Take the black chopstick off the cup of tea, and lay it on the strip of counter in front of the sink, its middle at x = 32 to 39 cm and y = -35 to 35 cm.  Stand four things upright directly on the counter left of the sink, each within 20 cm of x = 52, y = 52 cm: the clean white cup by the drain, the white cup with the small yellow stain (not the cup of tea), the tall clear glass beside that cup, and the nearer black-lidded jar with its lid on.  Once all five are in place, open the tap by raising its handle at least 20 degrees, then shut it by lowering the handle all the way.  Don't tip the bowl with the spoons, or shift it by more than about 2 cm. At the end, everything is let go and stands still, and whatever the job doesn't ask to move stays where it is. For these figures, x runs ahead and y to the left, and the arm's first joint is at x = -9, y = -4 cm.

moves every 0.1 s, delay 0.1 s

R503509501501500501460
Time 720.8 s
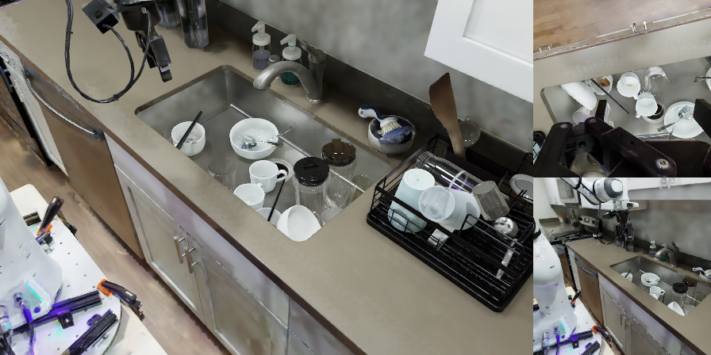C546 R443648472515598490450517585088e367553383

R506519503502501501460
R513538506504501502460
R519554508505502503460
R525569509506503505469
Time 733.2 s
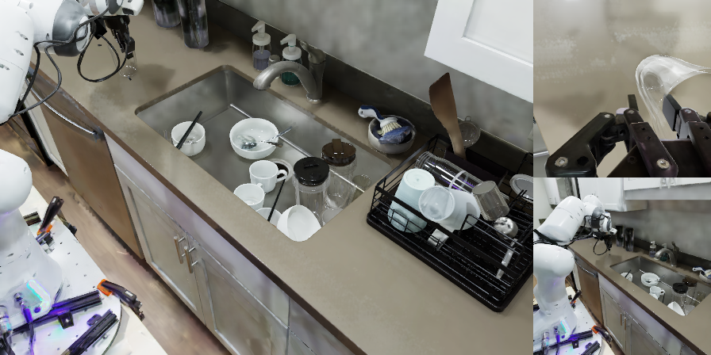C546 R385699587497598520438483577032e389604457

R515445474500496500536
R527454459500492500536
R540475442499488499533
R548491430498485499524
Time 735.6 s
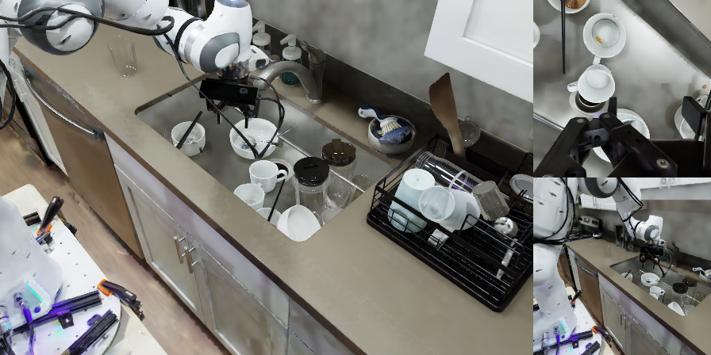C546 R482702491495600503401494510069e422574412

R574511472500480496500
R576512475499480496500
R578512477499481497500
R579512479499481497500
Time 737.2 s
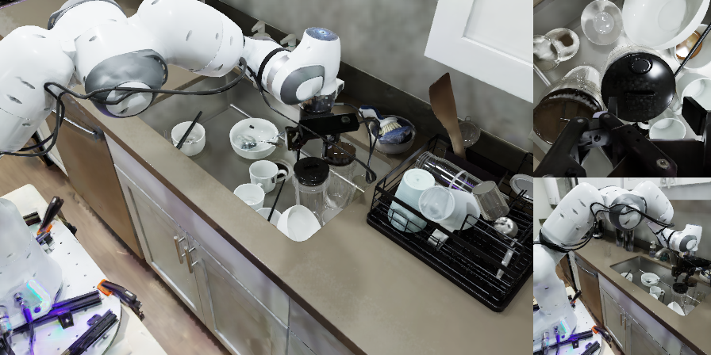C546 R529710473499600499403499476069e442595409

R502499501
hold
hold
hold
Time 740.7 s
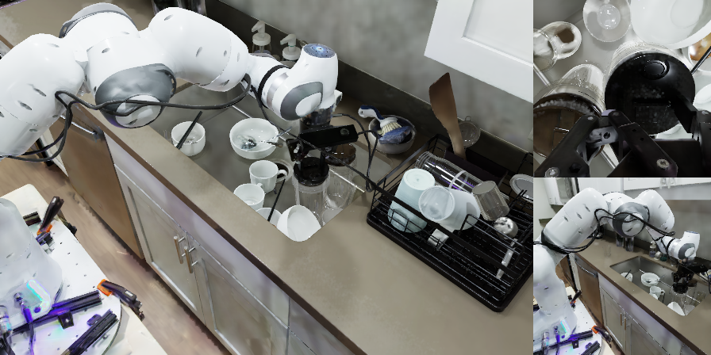C546 R531719474501600502403502474046e444600409

R493511496498502502460
R493513495497502502461
R493513495497502502462
R493513495497502502462
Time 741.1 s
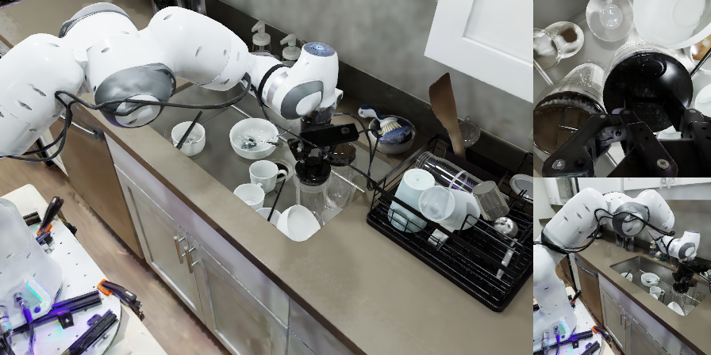C546 R531719474501600502403502475039e444600409

R493513495497501502490
R493513495497501502490
R493513495497501502490
R493513495497501502490
R493506499497501502490
R493500502497501502490
R493493506497501502490
R493487510497501502490
R493480511497502502490
R494473512498502502490
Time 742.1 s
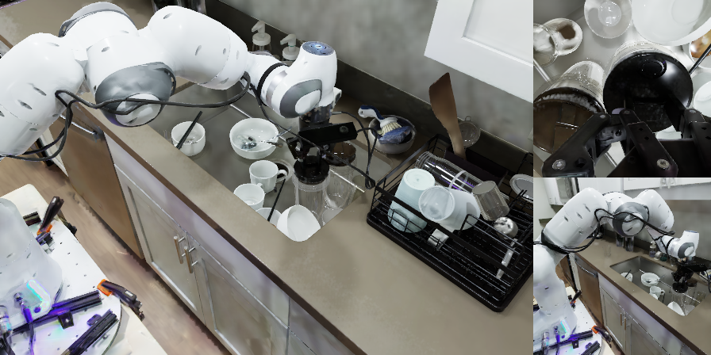C546 R529719476501600502403501474039e444600410

R495466510498502501490
R493461507498502501490
R490457505498502502490
R487455504498502502490
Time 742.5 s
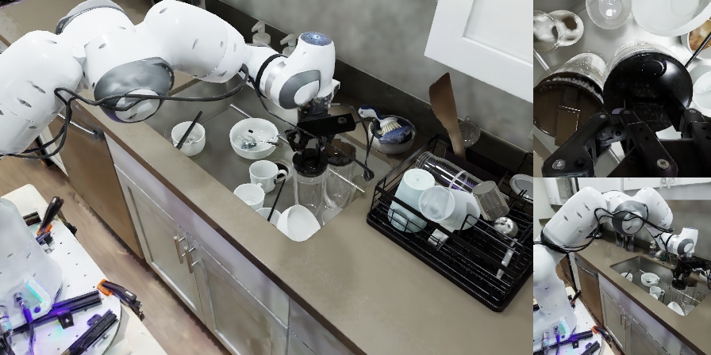C546 R529713479501600502403502474039e442598411

R483449504498502502490
R479444504498502502490
R474434498498502503490
R470427491498502503490
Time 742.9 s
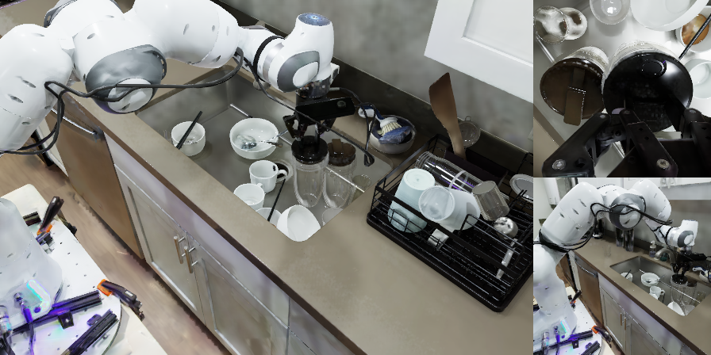C546 R527702482502600501403502474039e439592410

R466420485499502503490
R463417480499502503490
R450423484499501503490
R438430489499501503490
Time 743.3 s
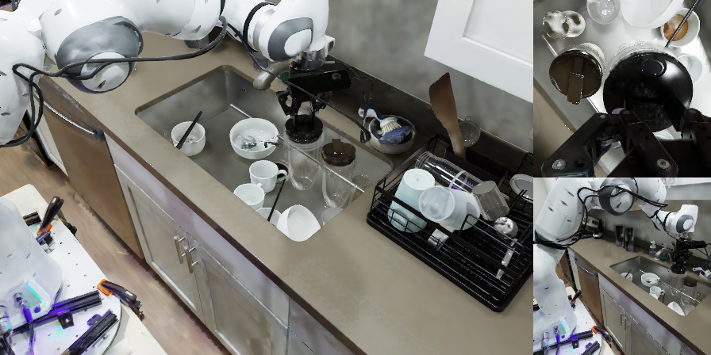C546 R522682480502600501403502476039e431581407

R422447502499500503490
R412460512499501503490
R407471518499501503490
R407477520
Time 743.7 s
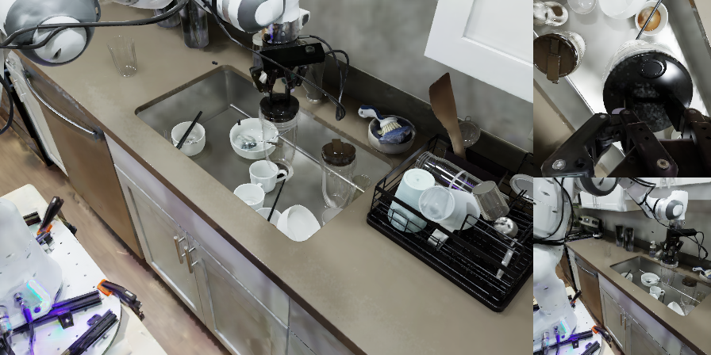C546 R501671485499600501403500474039e419570405

R410479523
R413479525
R417479528501503499490
R419479530502503499490
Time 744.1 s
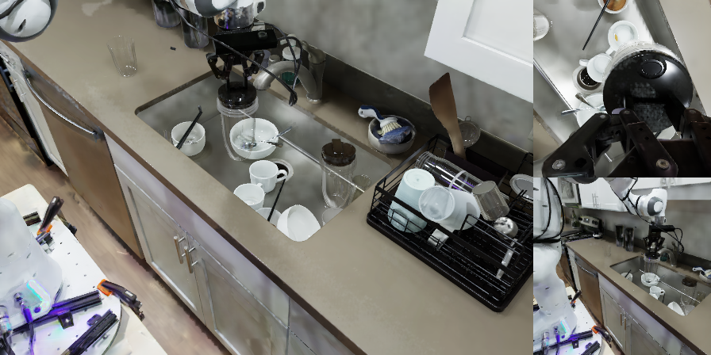C546 R476668494497600500404497473039e407563405

R421480532502503499490
R423481534502503499490
R425483537502503499490
R426484540502503499490
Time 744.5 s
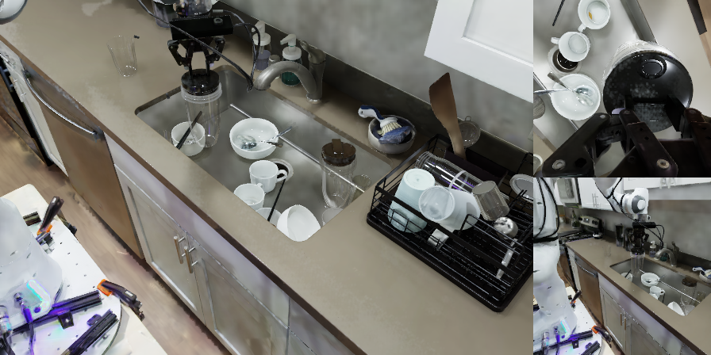C546 R452666505497600500404497474039e399560406

R428485543502502500490
R430486545502502500490
R432486548502502500490
R434487551
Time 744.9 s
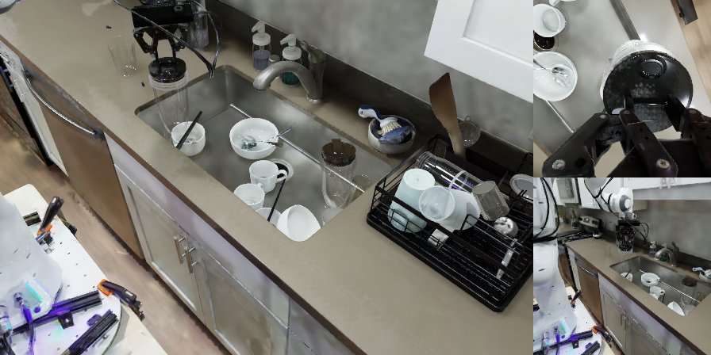C546 R430665517497600501403497474039e395560409

R436488555
R437490558
R437491559
R437491558500502502490
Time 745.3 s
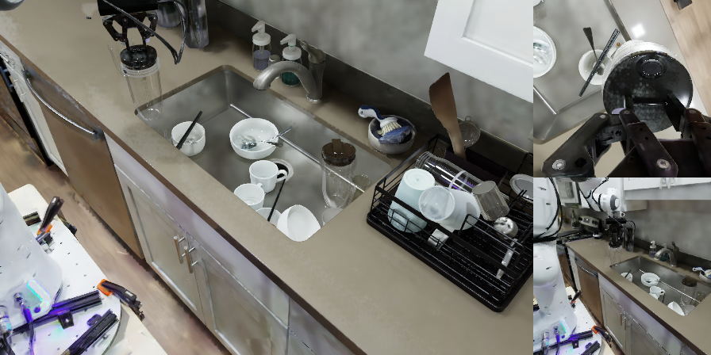C546 R409664532498600504403499474039e394563416

R437490557
R437489556499502502490
R437489557
R436489557
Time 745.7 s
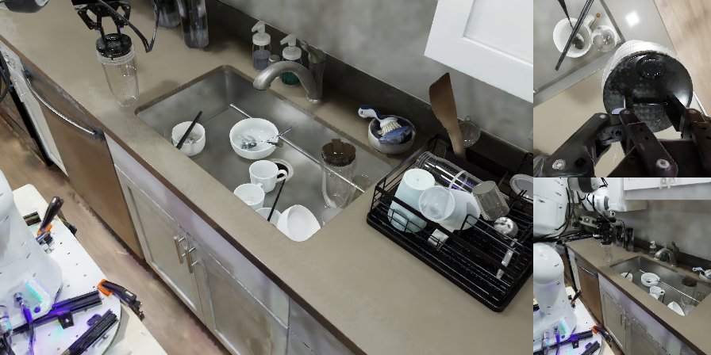C546 R388664547497600505403499474039e395569427

R439490555498502501490
R443491553498502501490
R455494545498503501490
R465496538498503501490
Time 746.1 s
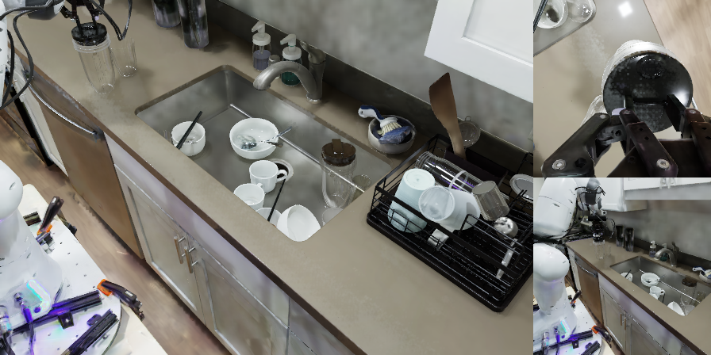C546 R368663561496600506404498474039e392578439

R478499528498503500490
R487502521498502500490
R493503514498502499490
R496504509497502499490
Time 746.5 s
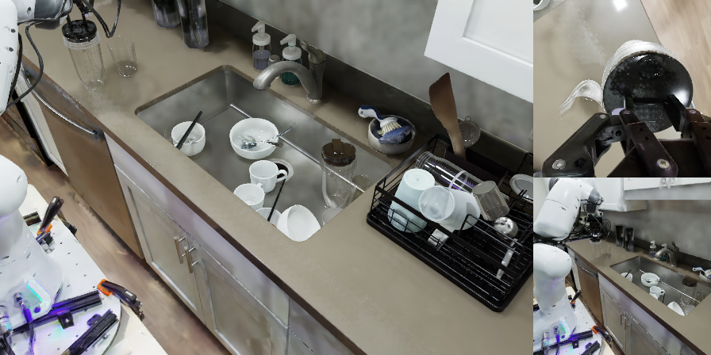C546 R361667568494600506404496474039e389585446

R499503505497502498490
R499501503498502498490
R500500502498502498490
R501498501
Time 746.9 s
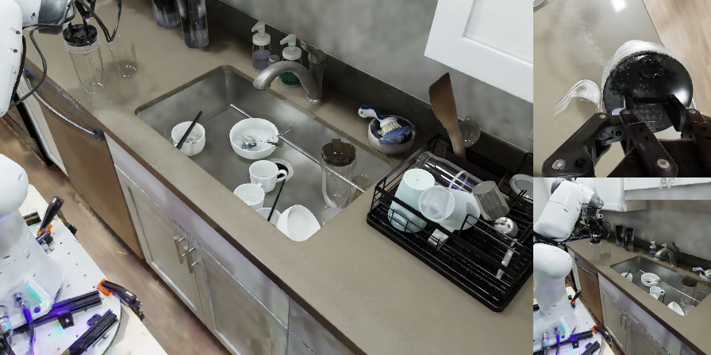C546 R360671569494600505403496474039e388588449

R501497502
R501497502
R501497502
R501499502
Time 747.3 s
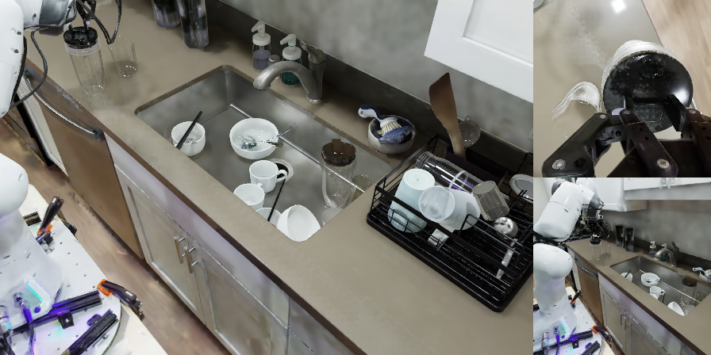C546 R360672568495600504403496474039e388589449

R501499502
R501499502
R501499502
R501499502
R502499502
R502499501
R502499500
